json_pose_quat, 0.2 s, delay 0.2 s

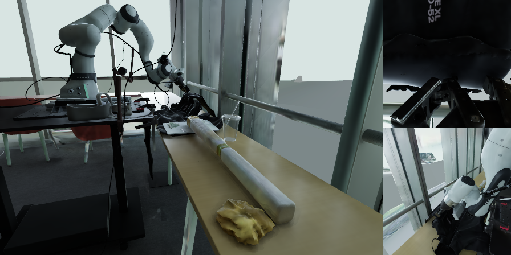R 669 264 166, 61 7 -79, -11 99 1, 38. Camera 258 -1316 372, 25 93 -28, 96 -26 0
{"arm": {"position": [0.669, 0.264, 0.166], "rotation": [0.327, -0.051, 0.943, 0.021], "gripper": 0.038}}

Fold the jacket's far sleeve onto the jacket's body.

{"arm": {"position": [0.652, 0.261, 0.215], "rotation": [0.314, -0.049, 0.948, 0.013], "gripper": 0.000}}
